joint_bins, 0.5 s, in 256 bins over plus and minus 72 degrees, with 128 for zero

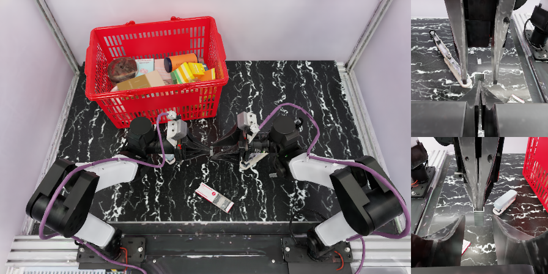R joints 28 87 34 53 -63 1, 243 -6 192, -1 100 -1, 100 1 -1, 38. L joints -27 87 33 52 63 0, 244 16 191, 0 -100 -1, -100 0 1, 1. Camera -170 13 957, 51 1 -86, 0 -100 -1

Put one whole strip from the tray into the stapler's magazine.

128 128 128 128 128 128 72 128 128 128 128 128 128 18
